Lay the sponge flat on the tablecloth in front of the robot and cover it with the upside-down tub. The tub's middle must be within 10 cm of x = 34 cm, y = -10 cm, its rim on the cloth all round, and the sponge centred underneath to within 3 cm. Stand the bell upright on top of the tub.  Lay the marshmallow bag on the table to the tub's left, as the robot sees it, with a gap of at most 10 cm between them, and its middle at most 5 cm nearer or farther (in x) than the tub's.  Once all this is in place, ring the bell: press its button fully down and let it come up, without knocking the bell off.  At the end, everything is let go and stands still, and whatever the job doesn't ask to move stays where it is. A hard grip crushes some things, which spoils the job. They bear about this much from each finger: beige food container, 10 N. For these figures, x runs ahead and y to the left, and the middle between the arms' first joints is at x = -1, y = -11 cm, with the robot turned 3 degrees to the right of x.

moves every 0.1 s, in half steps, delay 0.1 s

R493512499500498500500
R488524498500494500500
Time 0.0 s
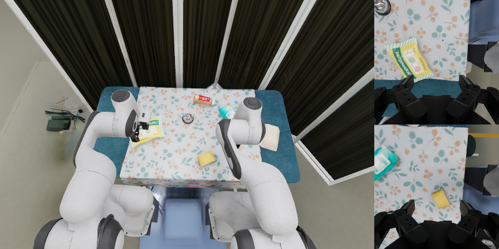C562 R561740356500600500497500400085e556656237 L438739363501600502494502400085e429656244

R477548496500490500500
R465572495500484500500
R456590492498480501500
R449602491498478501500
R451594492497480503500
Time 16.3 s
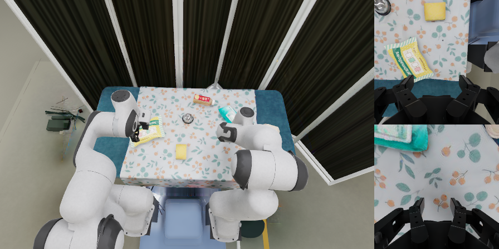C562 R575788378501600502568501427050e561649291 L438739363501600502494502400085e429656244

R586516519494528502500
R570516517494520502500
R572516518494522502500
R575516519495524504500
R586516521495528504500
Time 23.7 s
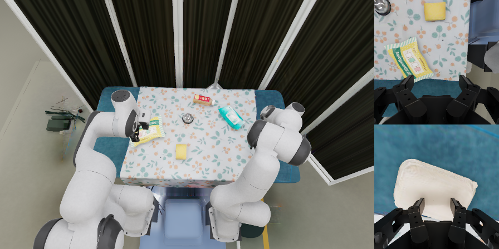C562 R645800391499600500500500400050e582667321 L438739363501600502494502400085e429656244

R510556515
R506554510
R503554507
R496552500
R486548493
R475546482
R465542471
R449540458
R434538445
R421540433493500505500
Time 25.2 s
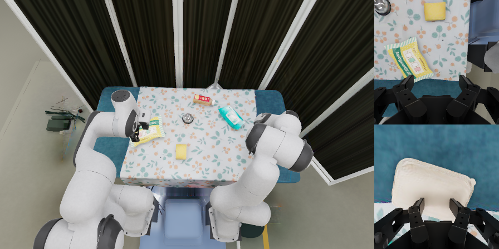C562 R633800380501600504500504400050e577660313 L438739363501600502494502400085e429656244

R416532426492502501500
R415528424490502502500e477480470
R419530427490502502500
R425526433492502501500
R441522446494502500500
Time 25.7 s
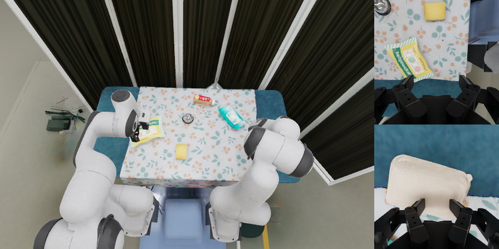C562 R623801371499600503500503400050e574657308 L438739363501600502494502400085e429656244

R455518458493502499500
R468514470495502498500
R473512476495502498500
R477512479
R477514479
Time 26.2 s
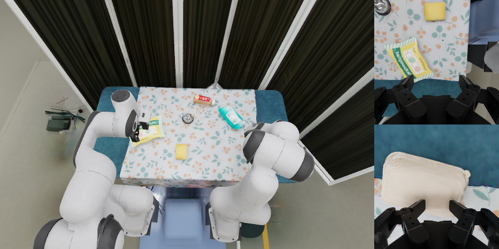C562 R618802367499600502500502400050e572655304 L438739363501600502494502400085e429656244

R478516479495502498500
R477516479495502498500
R476514477495502498500
R479516480495502498500
R482514483495502498500
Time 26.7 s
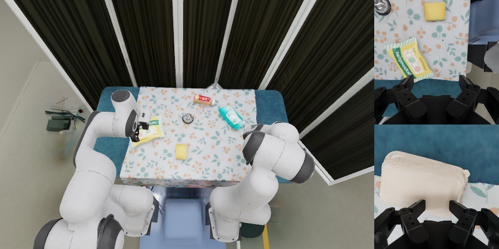C562 R616802365499600502501502400050e572654303 L438739363501600502494502400085e429656244

R486512486495502498500
R487514490495502498500
R490514491495502498500
R500500500500500500500
hold
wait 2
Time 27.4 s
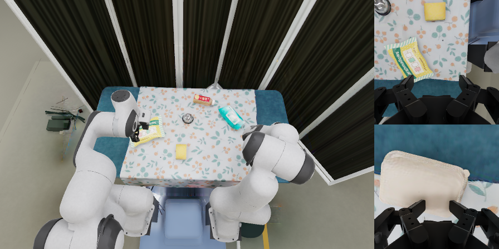C562 R615802364498600502501502400050e571654302 L438739363501600502494502400085e429656244

hold
hold
hold
hold
hold
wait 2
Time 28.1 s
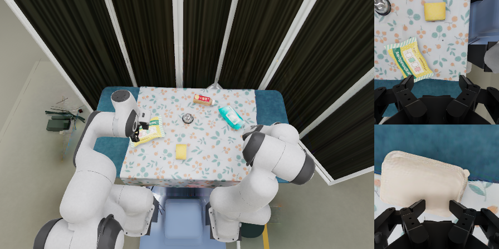C562 R615802364498600502500502400050e571654302 L438739363501600502494502400085e429656244

hold
R500498500 L513504501
R500496500 L527510502499500498500
R500488500 L554518504498502496465
R500482500 L578526507500502494465
R500478500 L597536510498500490465
R500474500 L603542514498500490480
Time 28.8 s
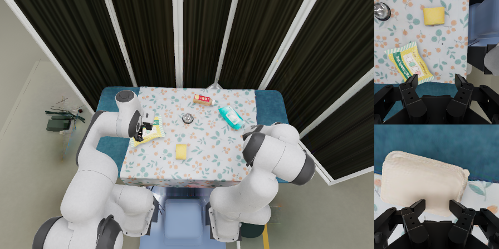C562 R615801364498600503501503400050e571653301 L446740363503600502492502400054e429655245

R501474497 L597544515498500490495
R501474497 L595544516498500490500
R502472495 L597542515498500490500
R506468498 L598542514496498491500
R506470500 L574532511497498493500
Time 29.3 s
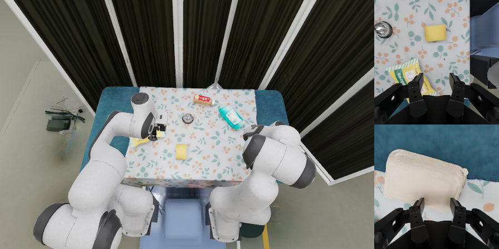C562 R615799364497600502502502400050e570652298 L463746364508600501490501401050e428653251

R507466501 L577532514497498493500
R504464500 L582530516498498490500
R504462500 L596530519498498490500
R504466500 L578524518497498493500
R512470502500504500500 L583526518497500493500
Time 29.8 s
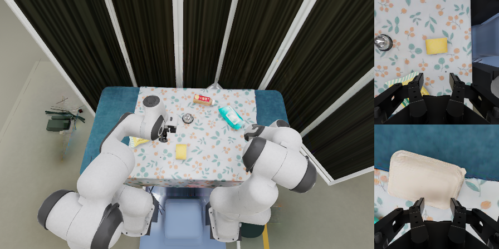C562 R614795364497600502502502400050e570651295 L476752365511599500489501401050e430650258

R518472501501506502500 L588528520496500491500
R524474501499506503500 L600530522497500488500
R521476504 L581526519496498491500
R525478509500506504500 L586528519496498491500
R527480513501506508500 L590528520496498491500
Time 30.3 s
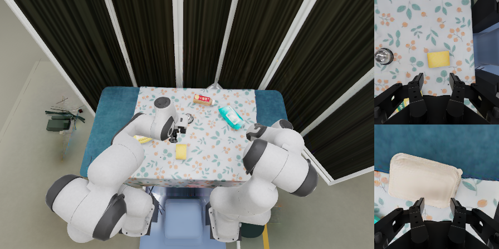C562 R616793363496600501500501400050e570651293 L489756366515599499487501401050e432648267

R532482515502506510500 L601530520496498491500
R529486514503504507500 L582526516496498491500
R532490515501504508500 L587528517496500491500
R530494516502506510500 L592530519496500491500
R534496519501506513500 L603532519495500489500
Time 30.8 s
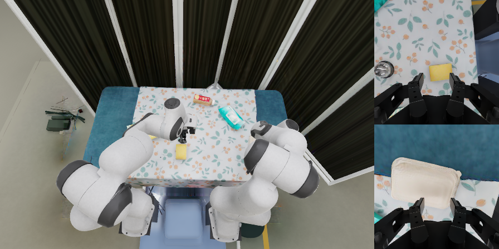C562 R618791363490599503497503400050e570651293 L502760367519598498486501401050e436648276

R534498519499504509500 L585526517496498491500
R538502519499504509500 L588530516496498491500
R538506519499506509500 L592532519496498491500
R541508520498506512500 L603534519495498489500
R536510520499504507500 L584528516496498491500
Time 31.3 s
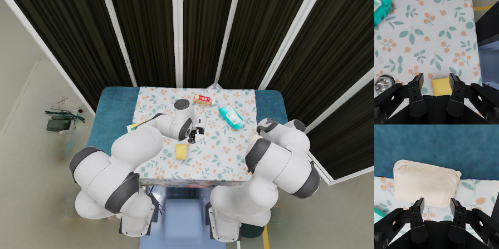C562 R621789363484599505493504400050e572651294 L515764368522597497484501401050e441648285

R538510519497504508460 L588530516496498491500
R539510521497504510460 L593530516495498489500
R541510520498506512460 L606532517495498489500
R538508519499504509475 L586526515496498491500
R540510518499504509489 L590530515496498491500
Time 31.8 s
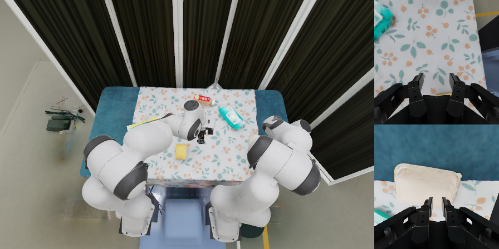C562 R624789364478597505490503401008e574652297 L529768370526596496483500401050e446650294

R540510518499504509500 L595532516495498489500
R542510519498506512500 L604534518497498488500
R538510519499504507500 L586528515496498491500
R540510518499504509500 L590530515496498491500
R540510518499504509500 L593532516496498491500
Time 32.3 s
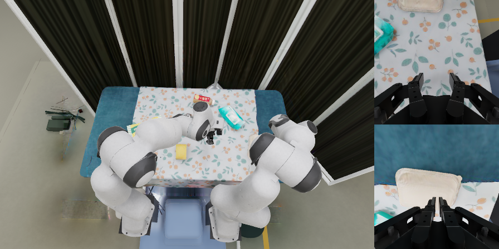C562 R628789364473596506488503401008e576654299 L542773371530595494482500402050e452653304

R541510520498506512500 L603534519498500490500
R538510519499504509500 L584528516499500492500
R540512518499504509500 L587532517499500492500
R540514518499504509500 L591534517499500492500
R542514518498506512500 L601536520499500492500
